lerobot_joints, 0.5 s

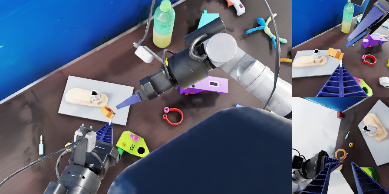R joints -14 -34 10 -100 -97 68 -91, 336 -44 167, 19 91 -36, 24 -40 -88, 48. L joints 12 25 -23 -129 42 40 116, 311 12 142, 58 -70 -42, -74 -67 10, 3. Camera 136 6 878, 25 -15 -96, -52 -85 0
{"right_j1.pos": -14.1, "right_j2.pos": -33.7, "right_j3.pos": 10.3, "right_j4.pos": -100.3, "right_j5.pos": -96.9, "right_j6.pos": 68.1, "right_j7.pos": -91.3, "right_grip.pos": 46, "left_j1.pos": 12.3, "left_j2.pos": 24.8, "left_j3.pos": -23.2, "left_j4.pos": -129.3, "left_j5.pos": 42.2, "left_j6.pos": 40.3, "left_j7.pos": 115.6, "left_grip.pos": 3}

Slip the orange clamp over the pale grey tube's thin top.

{"right_j1.pos": -14.3, "right_j2.pos": -31.7, "right_j3.pos": 10.6, "right_j4.pos": -99.0, "right_j5.pos": -96.5, "right_j6.pos": 68.1, "right_j7.pos": -91.0, "right_grip.pos": 47, "left_j1.pos": 12.3, "left_j2.pos": 24.8, "left_j3.pos": -23.2, "left_j4.pos": -129.4, "left_j5.pos": 42.1, "left_j6.pos": 40.3, "left_j7.pos": 115.6, "left_grip.pos": 0}
